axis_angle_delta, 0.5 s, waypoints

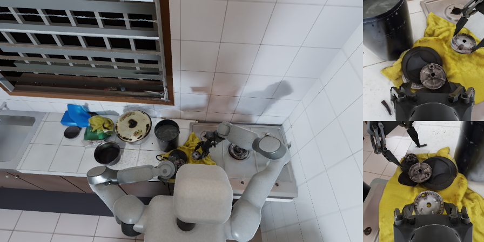R 465 -54 67, -22 52 -83, 96 28 -7, 71. L 380 72 77, 47 -15 -87, -29 -96 0, 89. Camera -112 8 1351, 55 4 -83, 6 -100 0

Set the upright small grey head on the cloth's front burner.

right position: -1.8 -7.5 -1.1; rotation: -0.34 -0.94 -0.06 4.6; gripper: 3.0
left position: 2.1 -1.6 -3.3; rotation: 0.13 -0.13 0.98 1.8
